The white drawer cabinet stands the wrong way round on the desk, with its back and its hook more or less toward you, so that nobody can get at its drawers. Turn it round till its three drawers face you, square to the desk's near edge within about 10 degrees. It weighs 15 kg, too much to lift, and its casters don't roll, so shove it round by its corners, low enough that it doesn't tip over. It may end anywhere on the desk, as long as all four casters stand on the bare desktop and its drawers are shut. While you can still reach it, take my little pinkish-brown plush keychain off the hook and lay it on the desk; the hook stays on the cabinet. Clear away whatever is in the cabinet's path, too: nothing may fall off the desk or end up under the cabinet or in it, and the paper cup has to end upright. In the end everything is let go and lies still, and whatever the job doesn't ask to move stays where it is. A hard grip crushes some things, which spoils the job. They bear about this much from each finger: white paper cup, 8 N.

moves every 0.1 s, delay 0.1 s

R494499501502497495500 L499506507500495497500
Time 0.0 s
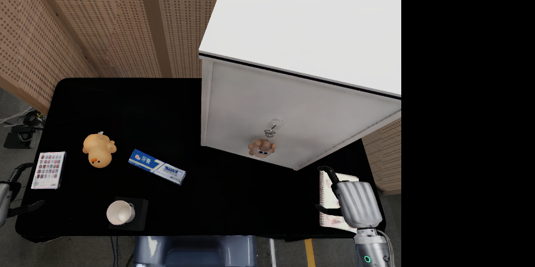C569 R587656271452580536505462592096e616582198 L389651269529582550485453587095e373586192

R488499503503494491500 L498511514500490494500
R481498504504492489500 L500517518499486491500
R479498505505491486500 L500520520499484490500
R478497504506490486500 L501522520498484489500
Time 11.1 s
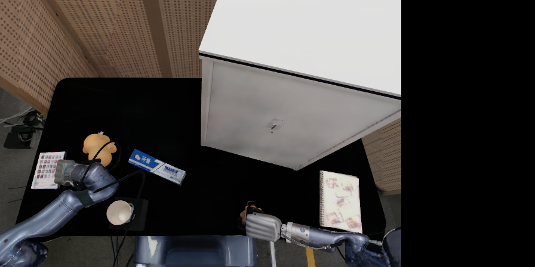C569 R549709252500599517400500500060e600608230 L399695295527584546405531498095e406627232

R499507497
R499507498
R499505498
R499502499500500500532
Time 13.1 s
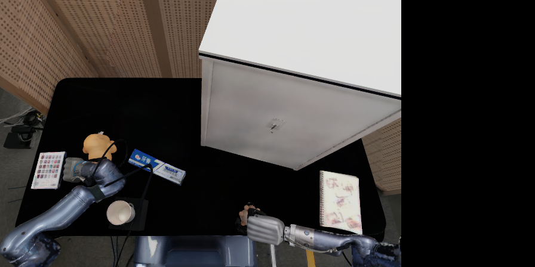C569 R549701250499599516400499500088e602600231 L401702299527584546405531498095e412629234

R501482503 L503512507
R501484503 L505510506
R501493502 L504508506
R501498502 L503508506
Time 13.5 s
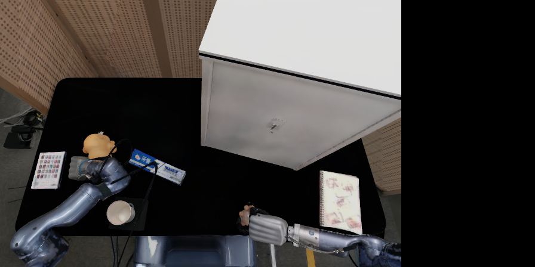C569 R549695250499599516400499500088e603594231 L402707301527585546405531498095e416629236

L504508505e508495507
L504506505e507495507
L501505504
L501504504
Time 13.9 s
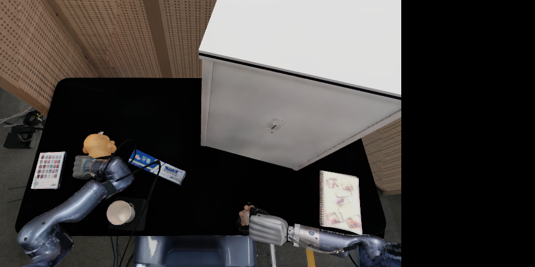C569 R549695251499599516400499500088e603594231 L404710303527584546405531498095e419629238

L503506504
L504505504
L503503502500501500460
L503502501500500500460
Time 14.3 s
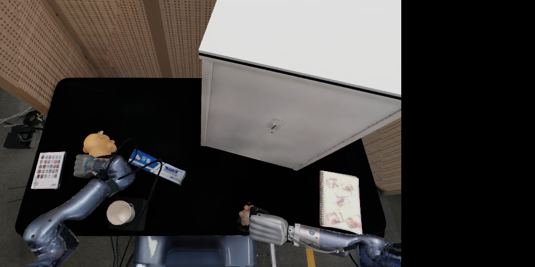C569 R549695251500599517400500500088e603594231 L403711304526585546405530498085e422629239

L503501501500500499467
L502501500500500499474
L501500500500500499474
L500500500500500500474
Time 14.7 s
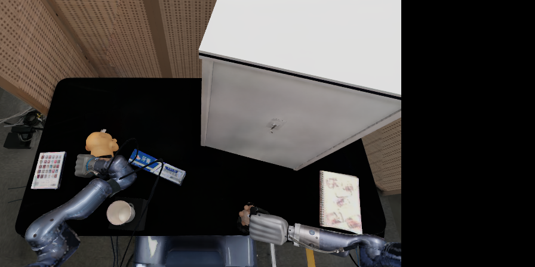C569 R549695251500599517400500500088e603594231 L404712304526585546405531498069e423629239

hold
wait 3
L500493497
L500485495
L494483486500501500490
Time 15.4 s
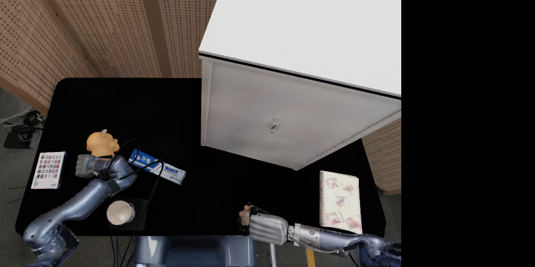C569 R549695251500599517400500500088e603594231 L406710303527584546405531499069e420629238

L490485478500502501490
L487492468500502501490
L487497465500503501490
L488500471
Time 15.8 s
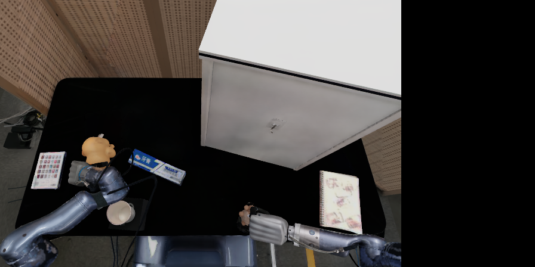C569 R549695251500599517400500500088e603594231 L404706294530584545405532502069e410630232

L488499473500503501490
L490498470501505501490e474498477
L488499471e479497481
L489499471500503501490
